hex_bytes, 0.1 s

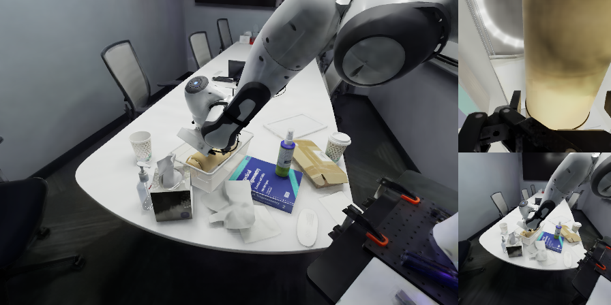R -31 510 746, 14 90 42, -78 -16 61, 88. Camera 597, 3 58 81, 100 -4 0

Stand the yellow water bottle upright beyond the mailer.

80D7F4822800800800001
